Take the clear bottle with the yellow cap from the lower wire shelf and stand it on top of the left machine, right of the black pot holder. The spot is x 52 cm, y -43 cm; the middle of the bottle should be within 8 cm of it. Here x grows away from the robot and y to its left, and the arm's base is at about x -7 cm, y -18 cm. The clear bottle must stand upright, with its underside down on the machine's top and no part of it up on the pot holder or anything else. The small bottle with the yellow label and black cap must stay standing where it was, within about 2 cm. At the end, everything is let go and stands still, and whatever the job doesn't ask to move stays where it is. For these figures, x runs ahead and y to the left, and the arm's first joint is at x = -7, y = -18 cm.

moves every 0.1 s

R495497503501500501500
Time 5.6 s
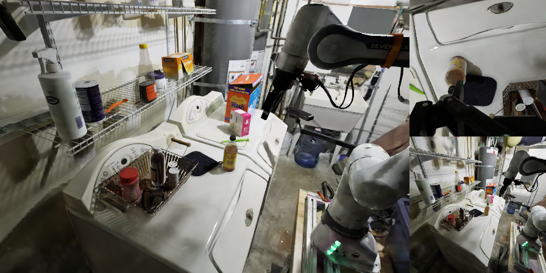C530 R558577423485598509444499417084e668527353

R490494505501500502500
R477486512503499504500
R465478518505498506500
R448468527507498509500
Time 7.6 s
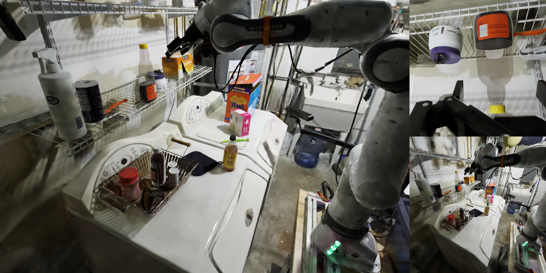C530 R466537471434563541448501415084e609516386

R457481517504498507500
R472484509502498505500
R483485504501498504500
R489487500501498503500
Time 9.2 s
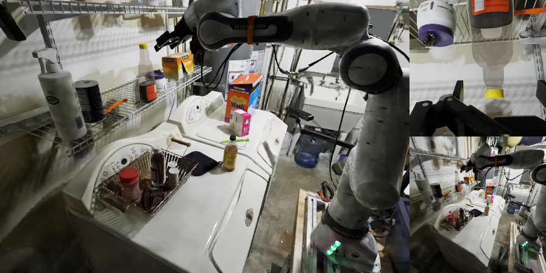C530 R456533474430558541449500414084e600519390

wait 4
R496502502
R491506505
R477512512500499499500
R463518519499499498500
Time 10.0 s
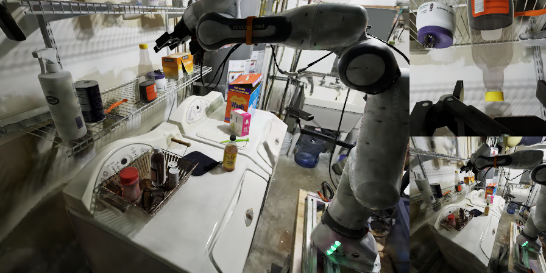C530 R455535475431560541450500414084e598520391

R450521527
R441522533499498498500
R444518533
R450512531
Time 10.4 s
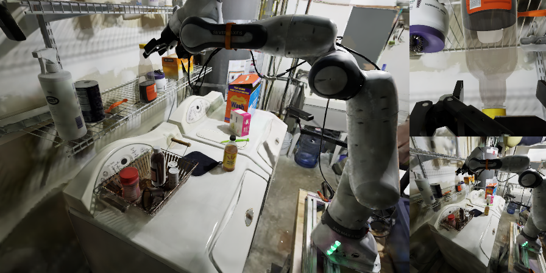C530 R442542480432563538451501413084e585529398

R461505527
R471500522
R483497517
R490495512
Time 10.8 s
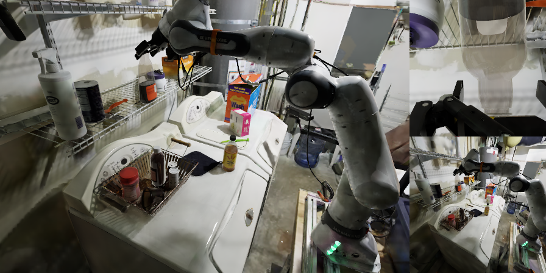C530 R433544484432563538452501412084e576538403

R496496510
R498497507
R499499507
R499500506
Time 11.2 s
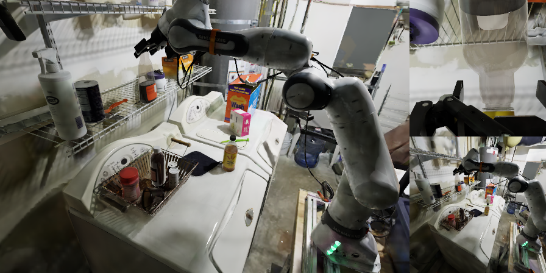C530 R433542485432562538452501412084e575540404

R499501506
R499501505
R499501503
hold
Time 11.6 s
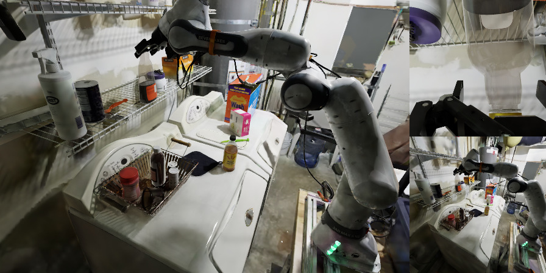C530 R433543487431562538451500413084e574541405

hold
R500499498
hold
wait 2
R501500499500501500460
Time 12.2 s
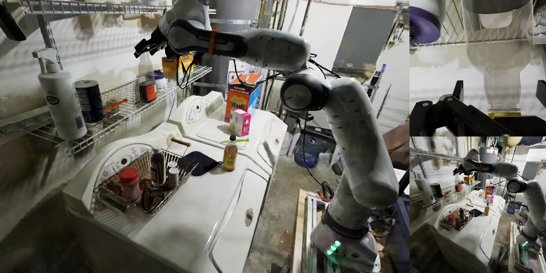C530 R432543487431562538452500413084e574541405

R501500499500501500460
R501500499500501500460
R501500499500501500460
R501500499500501500460
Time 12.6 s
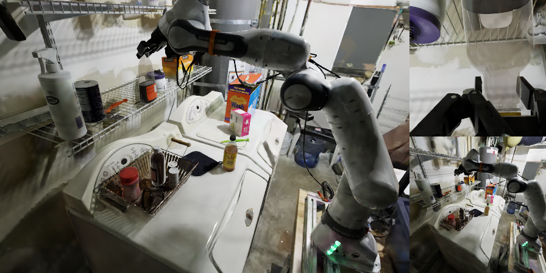C530 R432543487431562538452500413042e574541405

R501500499500501500460
R501500499500501500460
R501500499500501500461
R501500500500501500461
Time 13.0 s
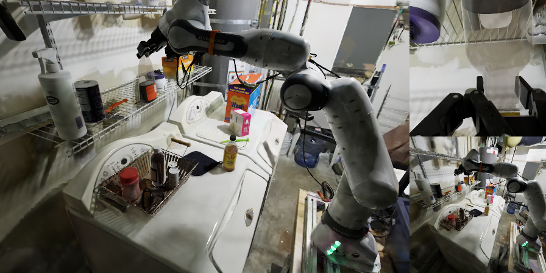C530 R432543486431562538452500413039e574541405

hold
hold
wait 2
R502493499
R503487499
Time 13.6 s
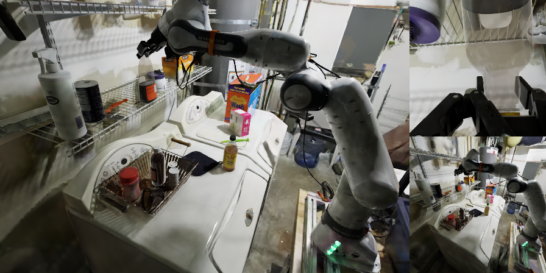C530 R432543486431562539451500413039e574541405

R511477494
R520467489
R536468480
R539474479
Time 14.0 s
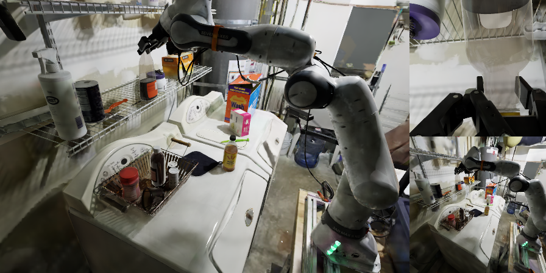C530 R435538484431561538451499413039e578537403

R555482470
R571494468
R585505467502502500490
R594522478502504500490
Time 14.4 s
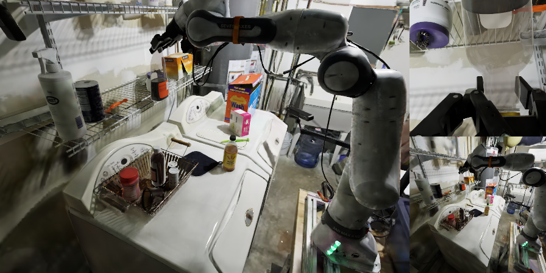C530 R451537478432561539450499414039e594523394

R596536490502506500490
R591546504501507500490
R583551514502509501490
R576550521503509501490
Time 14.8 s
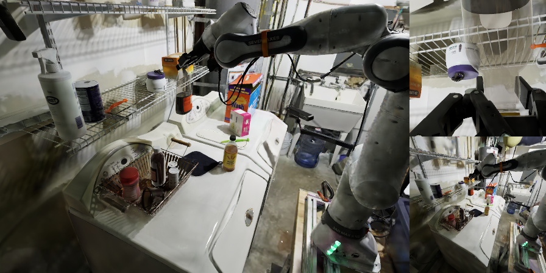C530 R477553480436563544442498418039e613515386

R570546524503510502490
R568543525503510502490
R566539526504510502490
R566537526504510502490
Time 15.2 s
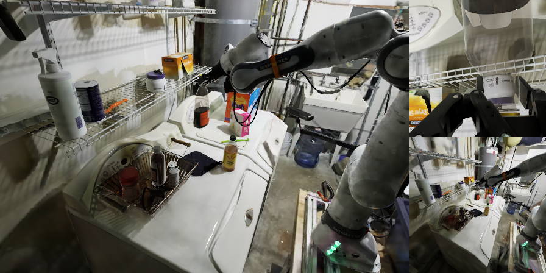C530 R498573489442563551433498426039e620514384

R565536527504510502490
R559540524504509502490
R553545522504508502490
R538552515504506502490
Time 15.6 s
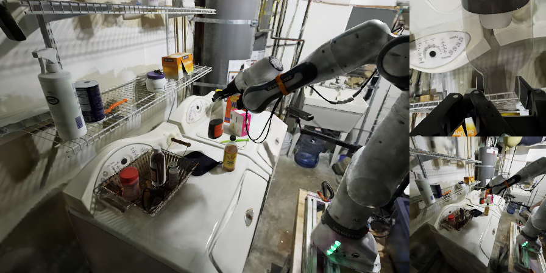C530 R518592495447563557426498433039e621514385

R524558511504504502490
R508553509505501501490
R497547510504500501490
R491531512504499501490
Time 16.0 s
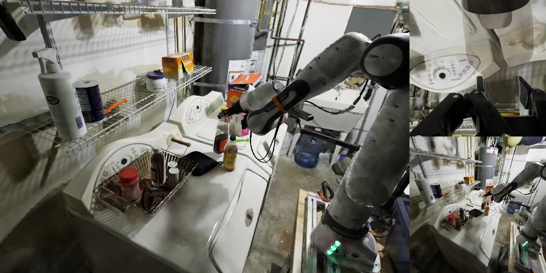C530 R524612493449563558424498435039e616515390

R490518514504499502490
R491501516505499502490
R492490516505499502490
R492484516505499502490
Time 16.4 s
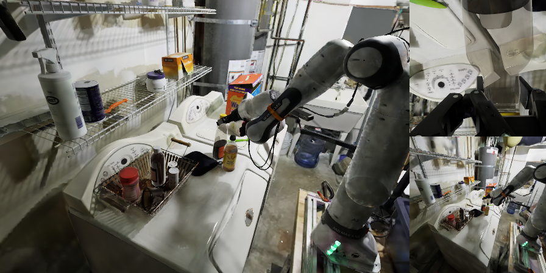C530 R524619493449563558424498435039e611517394

R492481515505499502490
R492481515505499502490
R492481515505499502490
R493483514504499501490
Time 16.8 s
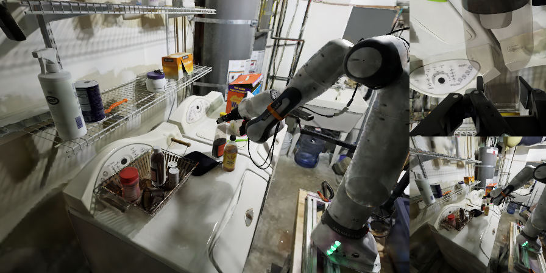C530 R523617494448561560424498435039e611517394

R493488511503499500490
R495494506
R496500502
R498504500
